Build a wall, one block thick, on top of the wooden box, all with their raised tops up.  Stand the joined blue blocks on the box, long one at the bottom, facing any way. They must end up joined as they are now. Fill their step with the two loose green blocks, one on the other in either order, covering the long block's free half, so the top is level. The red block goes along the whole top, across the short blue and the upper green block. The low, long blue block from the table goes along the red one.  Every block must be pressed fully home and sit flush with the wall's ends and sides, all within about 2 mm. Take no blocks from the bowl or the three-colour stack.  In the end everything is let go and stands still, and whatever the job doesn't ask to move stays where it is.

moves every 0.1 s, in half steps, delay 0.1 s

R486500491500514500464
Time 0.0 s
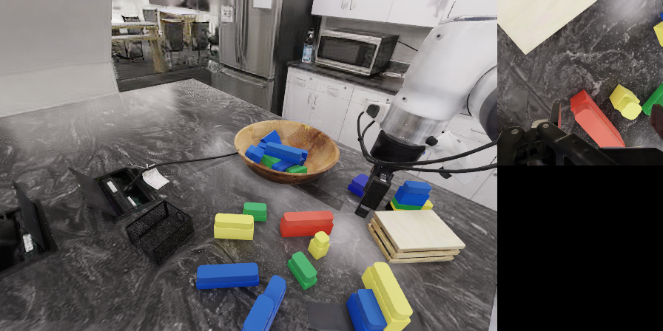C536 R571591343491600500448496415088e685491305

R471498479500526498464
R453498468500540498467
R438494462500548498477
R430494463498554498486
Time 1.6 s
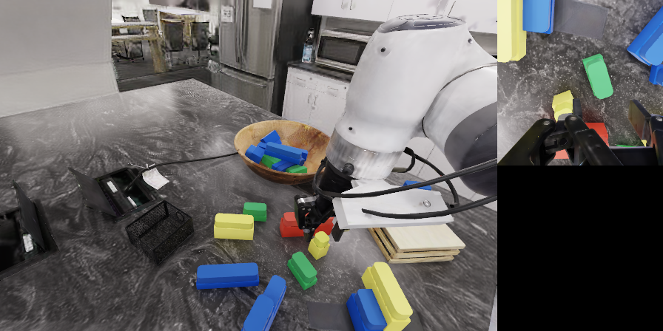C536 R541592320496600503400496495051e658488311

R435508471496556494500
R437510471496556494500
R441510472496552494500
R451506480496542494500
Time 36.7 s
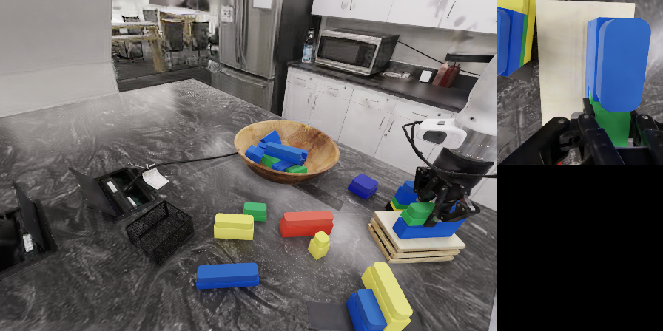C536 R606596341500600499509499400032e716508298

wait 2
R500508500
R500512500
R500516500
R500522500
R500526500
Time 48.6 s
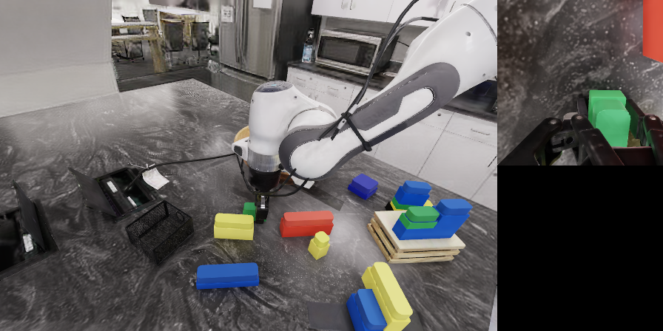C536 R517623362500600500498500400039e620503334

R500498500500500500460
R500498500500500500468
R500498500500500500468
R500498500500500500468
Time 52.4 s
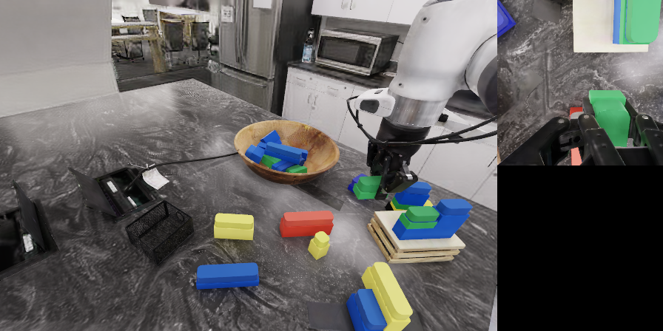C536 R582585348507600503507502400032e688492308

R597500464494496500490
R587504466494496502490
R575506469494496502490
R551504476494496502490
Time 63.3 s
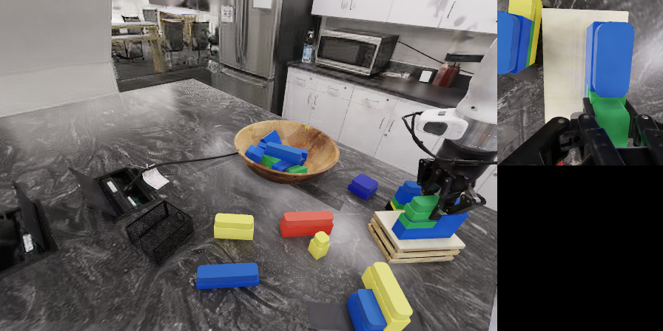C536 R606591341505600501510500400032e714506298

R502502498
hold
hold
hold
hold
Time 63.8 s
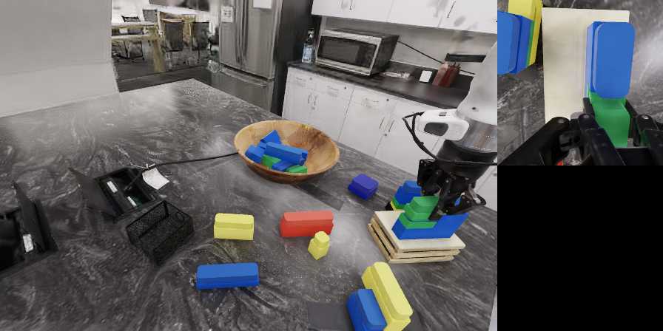C536 R606591341505600501510501400032e714507298

hold
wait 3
R500506498498500504490
R500512498498500508490
R500518498498500512490
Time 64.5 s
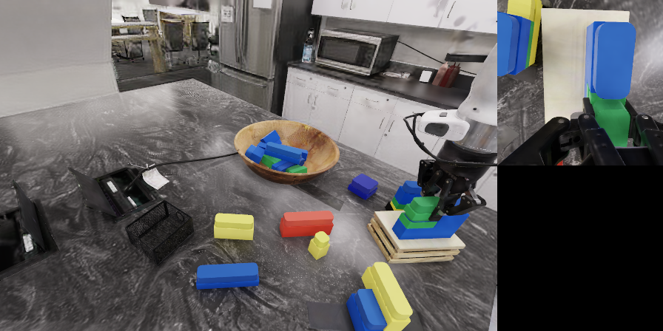C536 R606592341504600501509500400032e715508298

R502520496498498510490
R502520494498498508490
R502516494
R500512494
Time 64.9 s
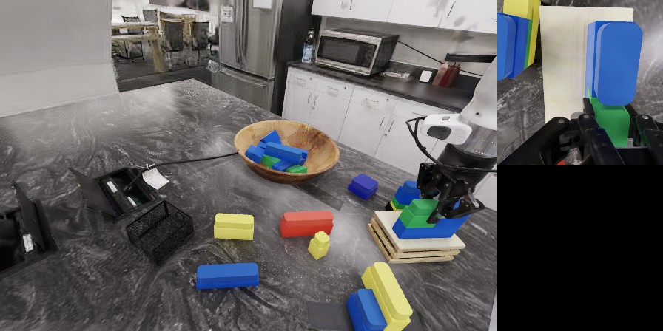C536 R606594341500600501508501400032e717510297

R500512494
R500512494
R500512494
R500512494
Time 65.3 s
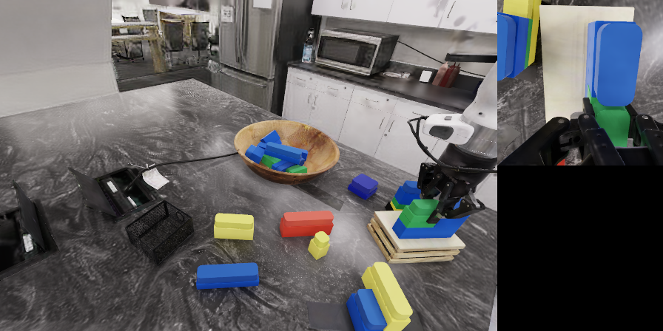C536 R606594341499600501509501400032e718510297

R500512494
R500512494
R500512494
R500512494
R500512494
R500512494
R500512494
R500512494
R500512494498498498520
R500510494498498498520
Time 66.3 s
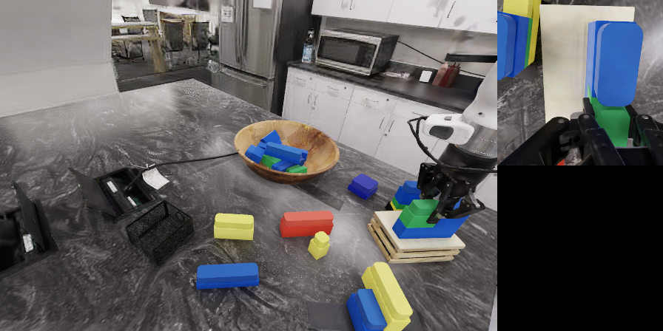C536 R606594341499600501509501400032e718510297

R500510494498498498520
R498506496498498500514
R494496496498498500505
R492490498
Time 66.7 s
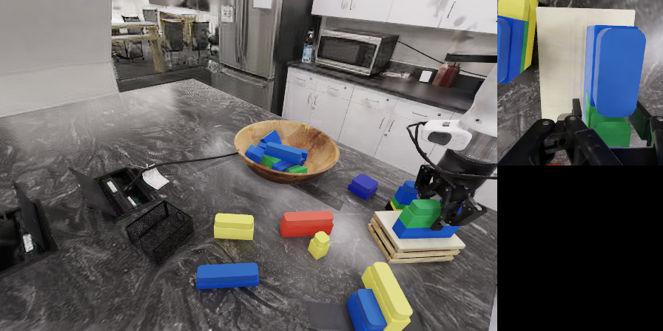C536 R607596341500600501509501400052e718510297

R494490498
R494490500
R496490500
R496492500
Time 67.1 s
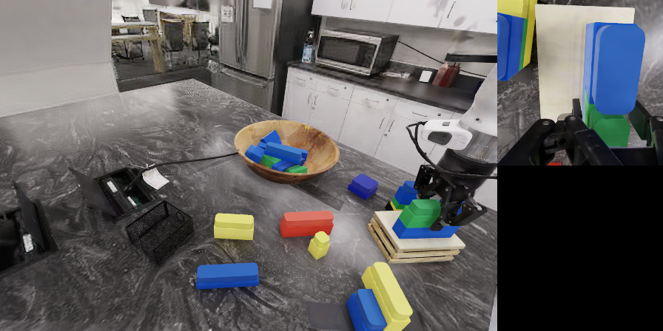C536 R607596341499600500510500400052e718510297

R498494500
hold
R504476500
R504454498
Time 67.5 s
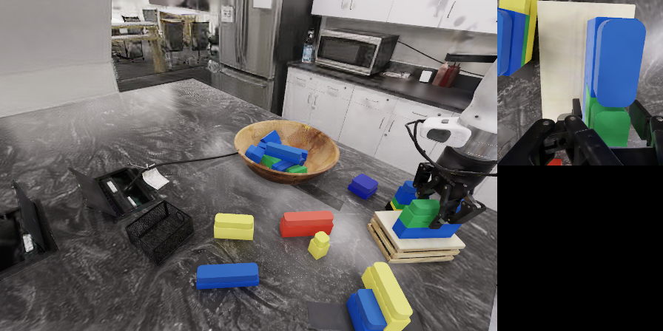C536 R606595341499600500510500400052e717509297

R494422500
R484400503
R460414506
R440440508
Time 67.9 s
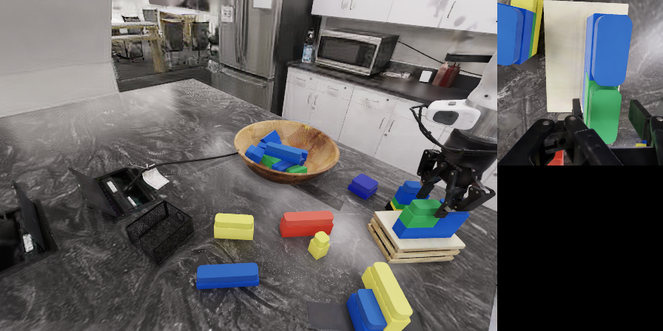C536 R603583341498600500510501401052e715508298

R426476511
R416500513500500494500
R407516516500502494500
R403522516
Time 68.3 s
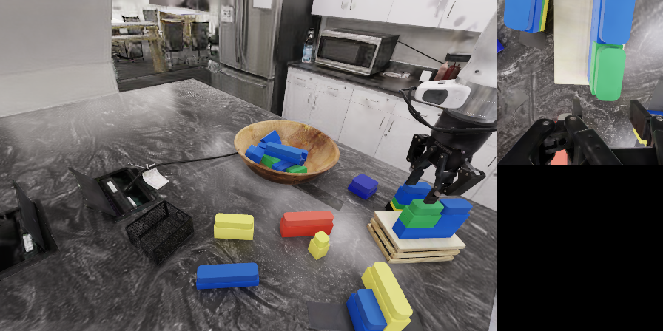C536 R593580343498600500512500401052e707501302

R403524516
R402526514
R404526514
R404526514
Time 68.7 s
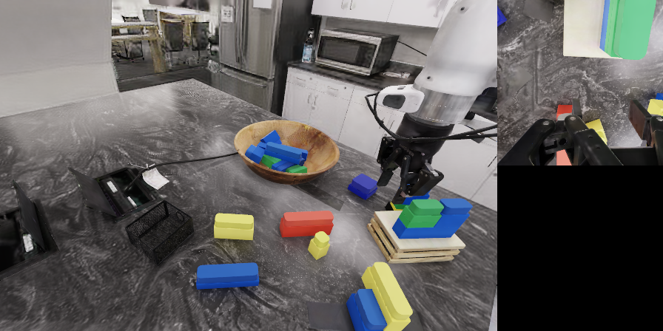C536 R581583345499600499513499401052e694493307

R406528514
R404528512
R406530512502504500500
R406532512
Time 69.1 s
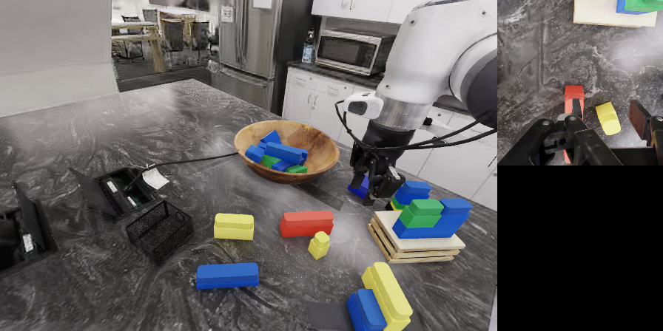C536 R567588348500600499513499401052e677489313

R410538512
R412542512
R420544511
R430542509502504500500
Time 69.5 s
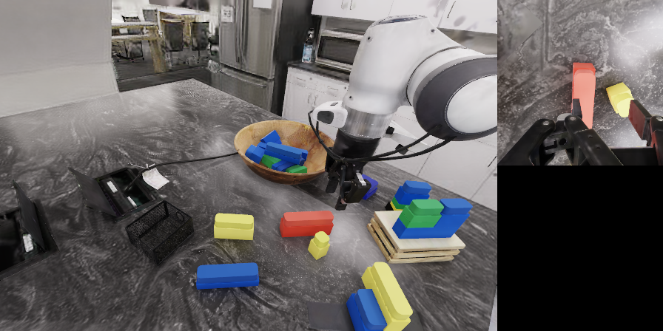C536 R555595349500600499513499401052e664488317

R442536508
R460520506
R468514505
R474510503
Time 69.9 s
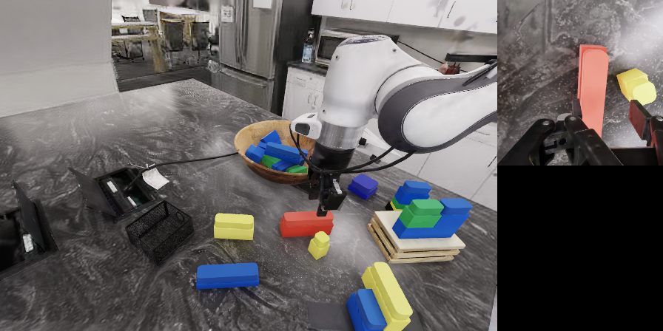C536 R549600350501600498513498401052e655488321

R476508503504504502500
R480508503504504502500
R482506503504504502500
R482506503504504502500
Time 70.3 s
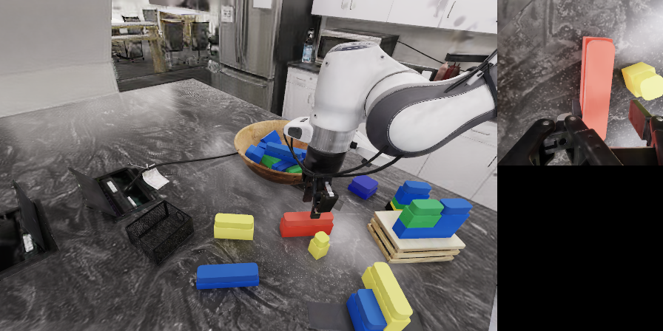C536 R546603351501600497513497401052e651489322

R482506503504504502500
R482506503504504502500
R486502501506504502500
R490498500506504502500
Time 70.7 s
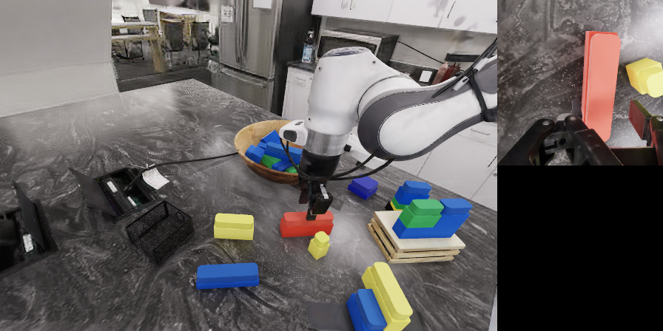C536 R544605351501600497513497401052e649489323

R494494500506504502500
R496492500506504502500
R496490502506504502500
R498490502506504502500
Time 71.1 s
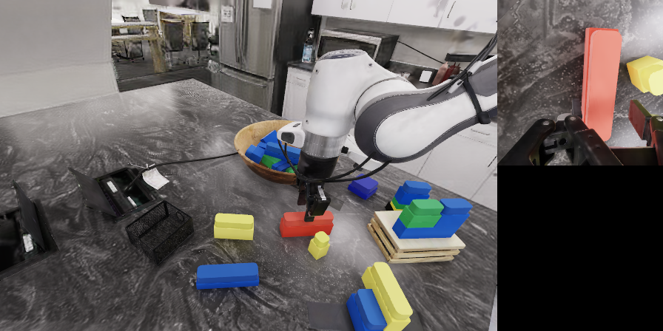C536 R543606351501600497513497401052e647490323

R498492502506502502500
R502494502
R504494500
R506494500
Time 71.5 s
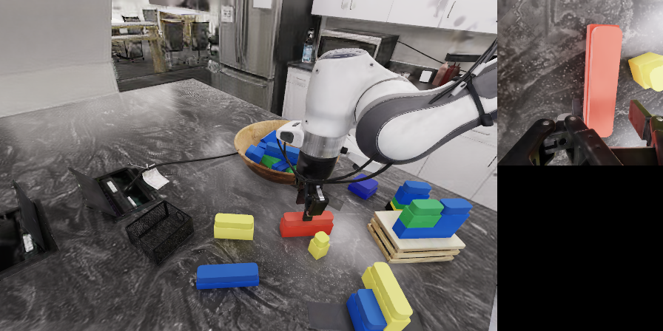C536 R542605351501600500512499401052e647490323

R506496500
R506498500
R506500500
R508502500
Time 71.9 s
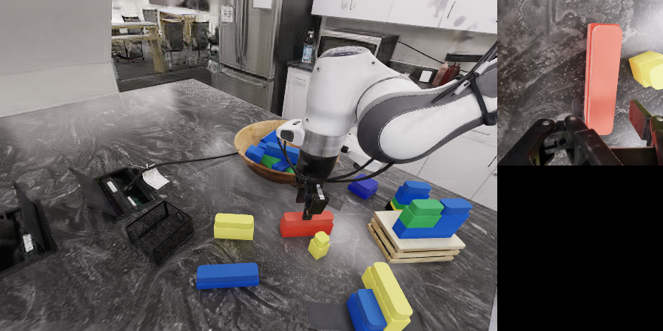C536 R542604351500600500512500401052e648489323

R508502498
R506502500
R504502500
hold
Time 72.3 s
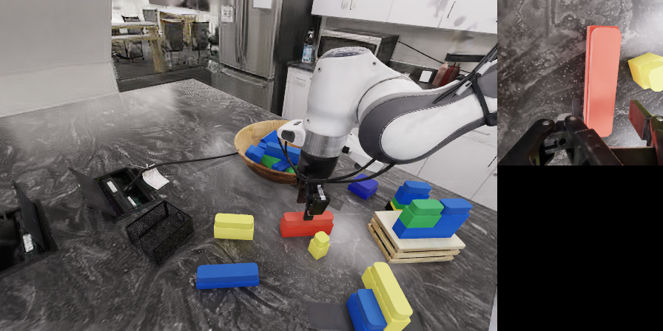C536 R543605351500600500512500401052e648489323

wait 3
R490492498
R480484499
R478502497
R476522497
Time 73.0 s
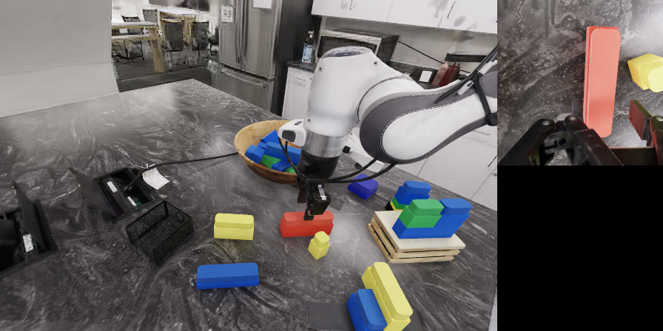C536 R543604351500600500512500401052e648489323

R480542497
R482556499
R484562501
R488560500
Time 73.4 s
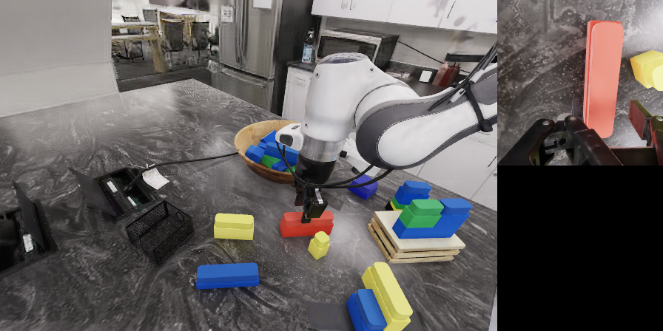C536 R542609351500600500512500401052e646490324

R488548498
R488540498
R488534498
R490530498
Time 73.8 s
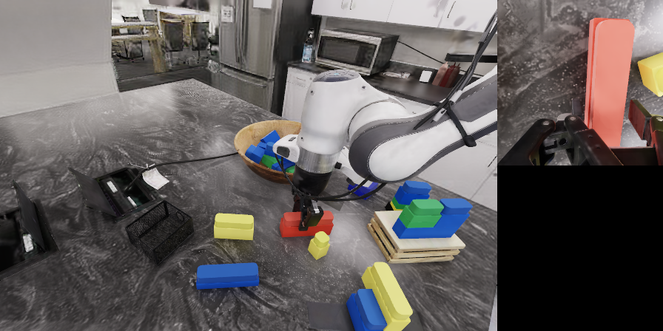C536 R541614351500600500512500401052e643491325

R490530498
R490526498
R490526498
R490526498
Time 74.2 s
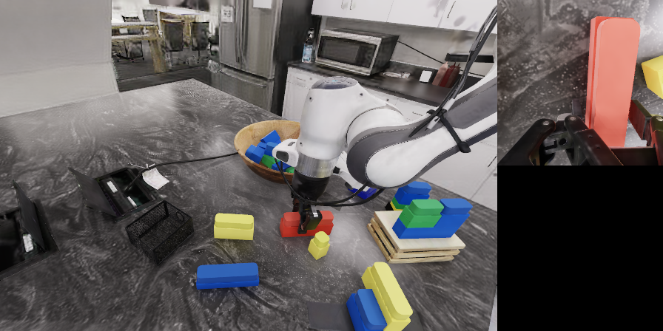C536 R541617351500600500512500401052e641491325

R490522498500502500491
R490518498500502500491
R490514498500502500494
R492512498
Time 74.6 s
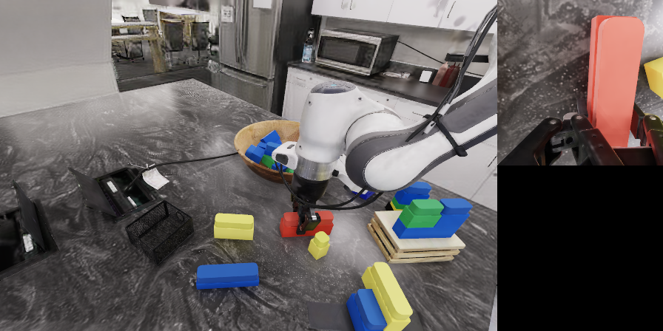C536 R541618351500600500512500401043e640492326

R492512498
R492510498
R494508500
R494504500
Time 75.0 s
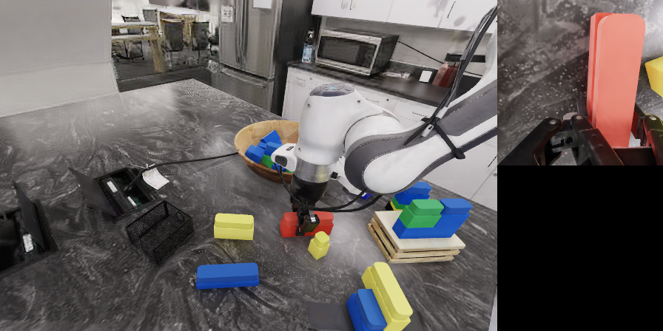C536 R541620351500600500512500401043e640492326

R494500502
R494496502
R494496502500500500460
R496496502500500500460
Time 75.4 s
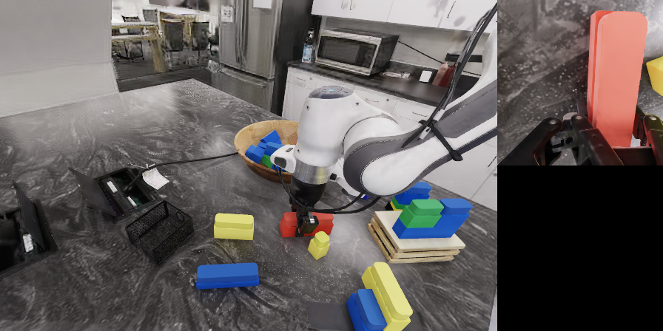C536 R540620351500600500512500401040e639492326

R498498502500500500460
R500500500500500498467
R502500500500500498468
R502500500498500498468
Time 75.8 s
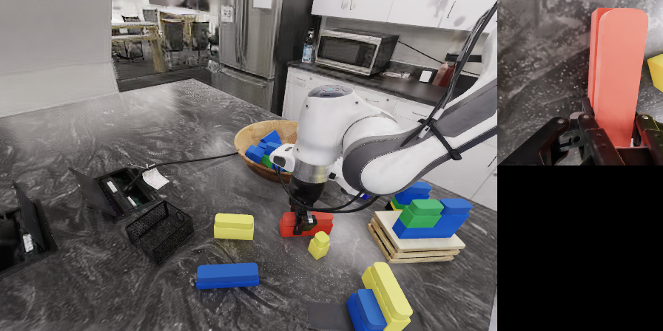C536 R540620351500600500512500401032e639492326

hold
hold
hold
hold
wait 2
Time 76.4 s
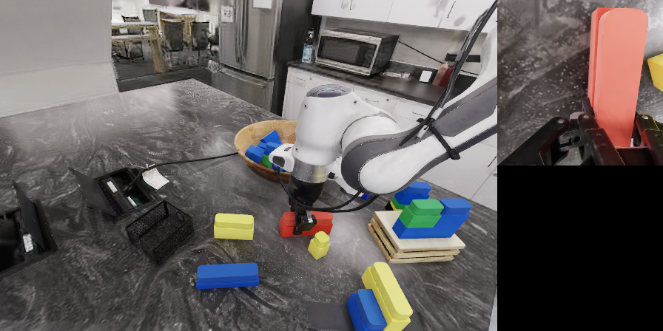C536 R540620351500600500512500401032e639492326

hold
hold
R502476500
R502454500
R506410500
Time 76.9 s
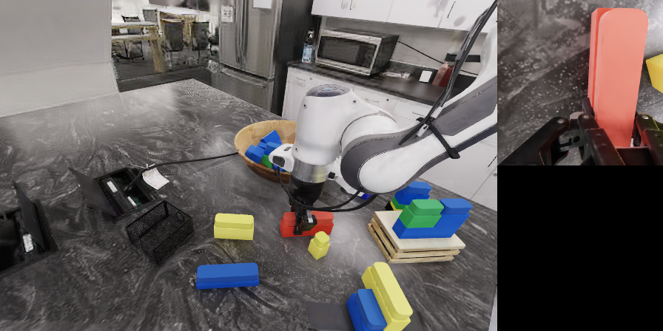C536 R540619351501600499511499401032e640492326

R510370500
R532348497
R554340494502500504490
R574362491
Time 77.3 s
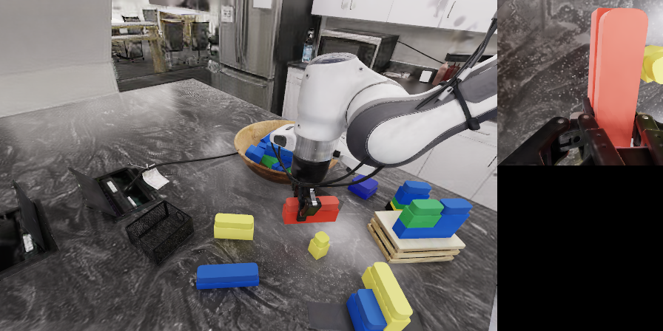C536 R542601350502600499510499401032e648490323

R584386489
R590412486
R592432488
R596446488
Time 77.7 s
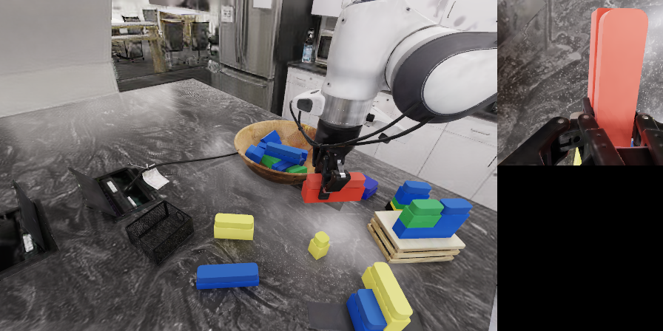C536 R551585349502600500510499400032e662488318

R596450488
R600456488
R602460488500500506490
R606472486500500506490
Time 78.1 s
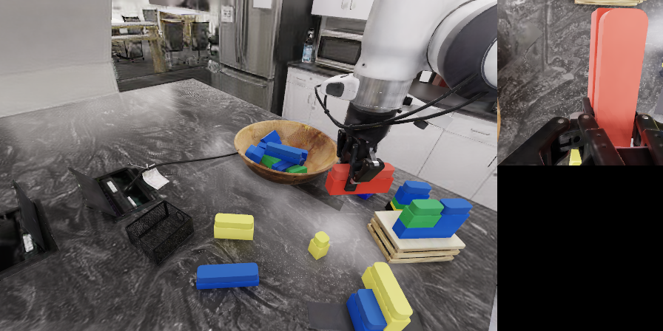C536 R561578347503600500510499400032e673488314

R608480486502500506490
R610494486502500506490
R610502486502498508490
R610512488502498508490
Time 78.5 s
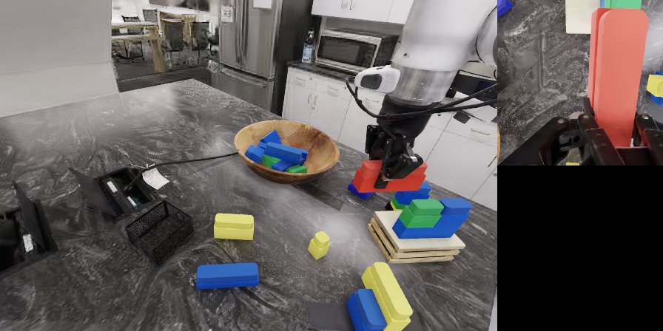C536 R576574344503600500509499400032e688491309

R610518488500498508490
R604520490502500506490
R592520492502500506490
R578518495502498508490
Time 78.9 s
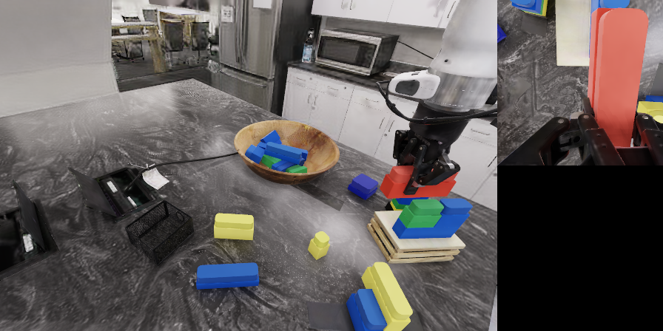C536 R588576342503600499508499400032e699496305

R554516500502498508490
R546514502502498506490
R540514502
R538514504
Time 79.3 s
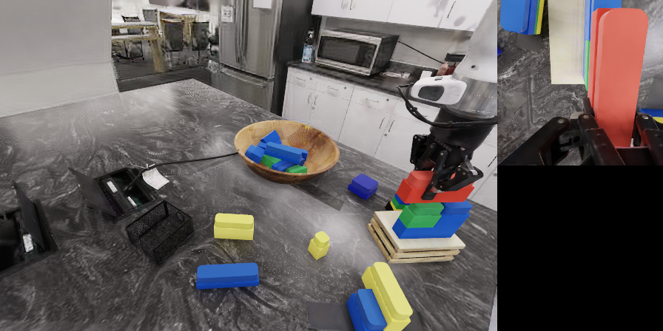C536 R596577341502600499508499400032e708502301

R534512507
R532512507
R530510509
R530512509
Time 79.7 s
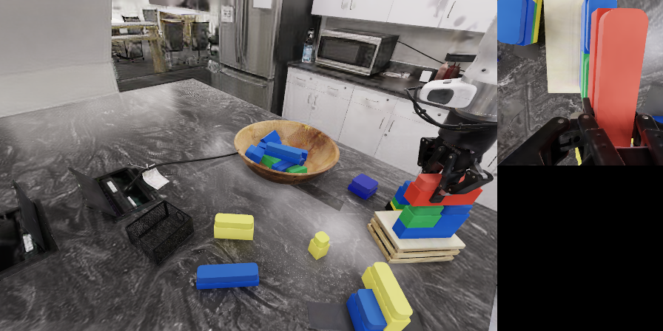C536 R600578340502600499508499400032e711504300

R530512509
R524510511
R520510511504498504490
R515508513
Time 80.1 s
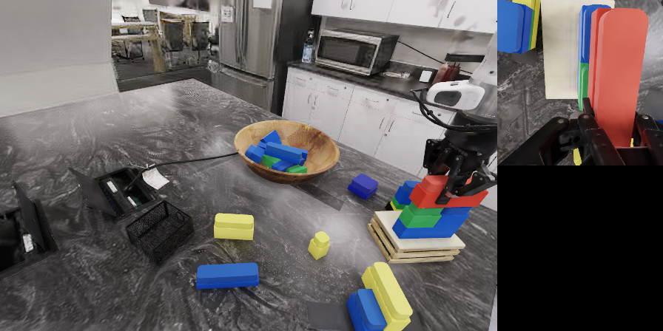C536 R602578339502600499508499400032e714506299

R513508513
R511508514
R511508514
R509508514
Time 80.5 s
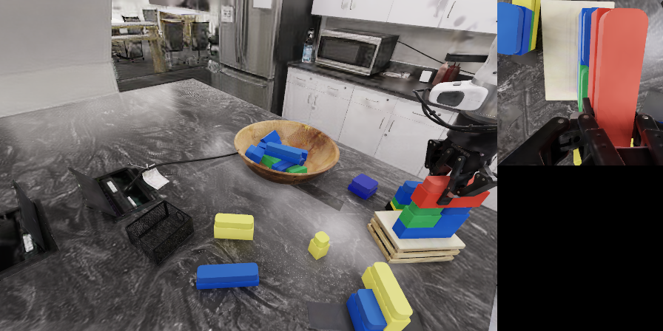C536 R603578339501600499508499400032e715507299

R504506510
R500502508
R496502504
R494500502
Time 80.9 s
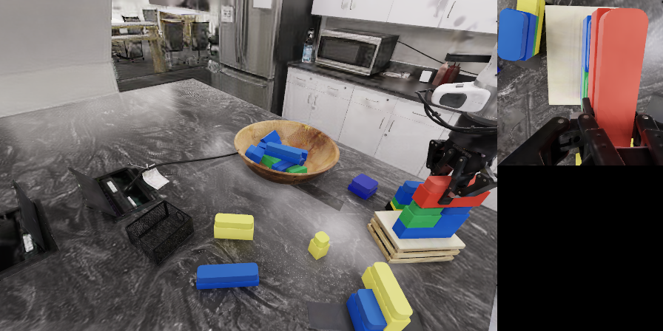C536 R604579341501600500509500400032e716508298

R494500502
R494500500
hold
hold
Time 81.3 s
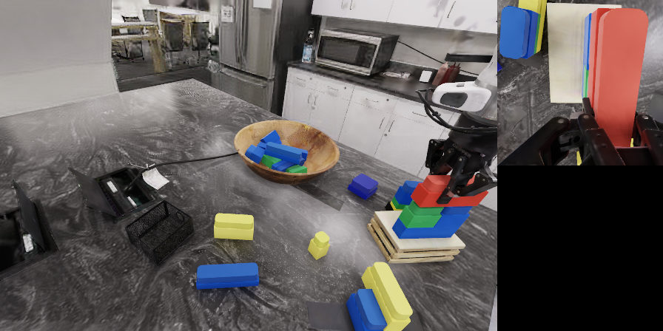C536 R604579341500600501509501400032e716509298

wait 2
R502508500
R506512502498502498490
R506512502
R504510502
R502506502
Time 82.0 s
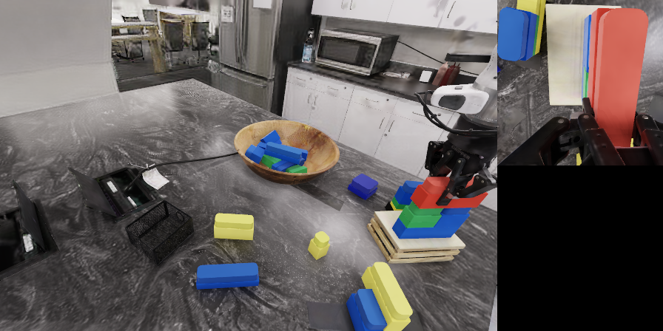C536 R604580341500600500509500400032e716509298

R502504502
hold
R500502502
R500504502
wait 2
